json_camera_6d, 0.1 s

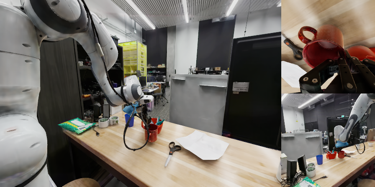R 48 213 730, 32 91 24, -46 -7 88, 8. Camera 447, -1 -98 -19
{"arm": {"position": [0.048, 0.213, 0.730], "rotation": [-0.824, 0.399, -0.402, -0.464, -0.068, 0.883], "gripper": 0.008}}

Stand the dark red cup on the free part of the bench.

{"arm": {"position": [0.024, 0.210, 0.723], "rotation": [-0.827, 0.401, -0.394, -0.449, -0.052, 0.892], "gripper": 0.000}}
